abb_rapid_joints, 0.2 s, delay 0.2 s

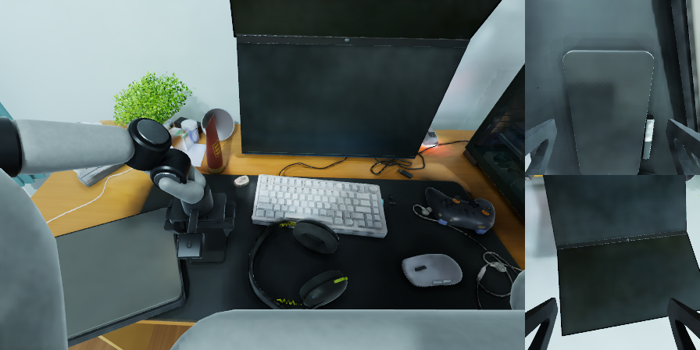R joints 29 51 125 -140 41 -78 -90, 243 -249 421, 92 14 -36, -10 99 13, 89. L joints -66 60 -82 -106 -47 -40 -51, 385 182 46, 1 0 -100, -3 100 0, 89. Torso joints 560. Base. Camera 64 59 533, 72 0 -70, 0 -100 0
T_ROB_R: MoveAbsJ [29.2,50.7,125.5,-140.5,40.8,-78.4,-90.4], vmax, fine, tool0;
T_ROB_R: g_MoveTo 89.4;
T_ROB_L: MoveAbsJ [-65.7,59.8,-81.9,-106.4,-47.0,-39.7,-50.9], vmax, fine, tool0;
T_ROB_L: g_MoveTo 89.0;
Set_torso [560.0];
Set_base [0.0,0.0,0.0];

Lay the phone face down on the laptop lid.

T_ROB_R: g_MoveTo 89.3;
T_ROB_L: MoveAbsJ [-64.3,58.9,-81.9,-105.3,-48.5,-39.0,-50.7], vmax, fine, tool0;
T_ROB_L: g_MoveTo 89.6;
